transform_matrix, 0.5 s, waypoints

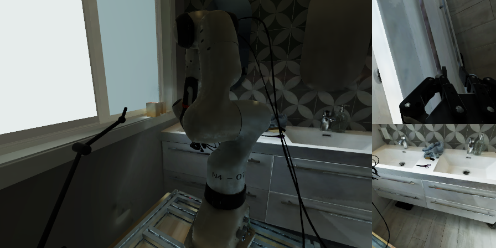R 431 281 -57, 41 -28 -86, -88 10 -46, 26. Camera -429 -132 324, 83 52 -23, 53 -85 -1
matrix: -0.219 -0.884 0.414 0.431 -0.953 0.102 -0.285 0.281 0.210 -0.457 -0.865 -0.057; gripper: 0.026

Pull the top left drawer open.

matrix: -0.040 -0.796 0.603 0.440 -0.955 -0.146 -0.257 0.318 0.293 -0.587 -0.755 -0.063
